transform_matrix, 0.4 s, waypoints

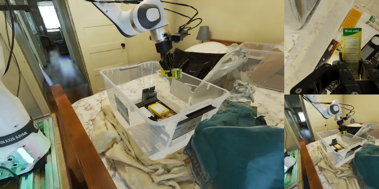R 665 -54 272, 18 -23 -96, -86 -50 -4, 21. Camera 195 -553 544, 44 74 -50, 85 -53 -4
matrix: 0.471 -0.864 0.178 0.665 -0.833 -0.502 -0.234 -0.054 0.292 -0.038 -0.956 0.272; gripper: 0.021

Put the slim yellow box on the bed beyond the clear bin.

matrix: 0.713 -0.646 0.271 0.727 -0.624 -0.762 -0.175 -0.007 0.319 -0.044 -0.947 0.328; gripper: 0.000
